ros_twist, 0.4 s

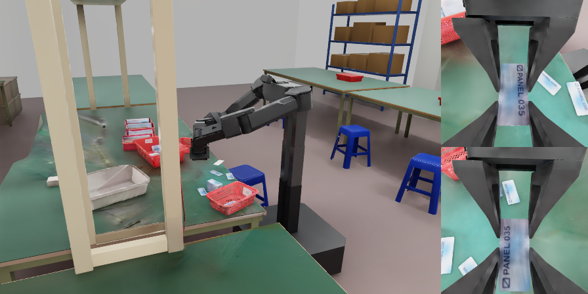R 509 41 133, 20 65 -73, 96 -28 1, 34. L 519 75 133, -23 -72 -66, -96 29 2, 34. Camera 982 1690 807, -32 -88 -34, -94 34 0

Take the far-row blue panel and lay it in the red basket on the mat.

right_twist: {linear: {x: -0.002, y: -0.003, z: 0.005}, angular: {x: -0.01, y: 0.00, z: 0.00}}
right_gripper: {position: 0.058}
left_twist: {linear: {x: 0.002, y: 0.003, z: 0.005}, angular: {x: 0.01, y: -0.02, z: 0.00}}
left_gripper: {position: 0.027}
